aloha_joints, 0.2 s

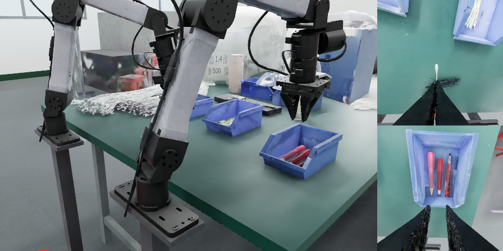R joints -13 111 100 -73 -2 -15, 381 -346 138, 10 1 -99, 2 -100 0, 28. L joints -36 103 83 -58 -2 -47, 312 43 115, 19 -9 -98, 17 -98 12, 3. Camera -289 -683 357, 63 70 -33, 74 -67 0
[-0.628, 1.801, 1.452, -1.014, -0.040, -0.813, 0.03, -0.235, 1.938, 1.739, -1.271, -0.028, -0.265, 0.29]

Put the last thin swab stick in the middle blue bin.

[-0.610, 1.901, 1.595, -1.022, -0.029, -0.769, 0.00, -0.235, 1.938, 1.739, -1.271, -0.028, -0.265, 0.30]
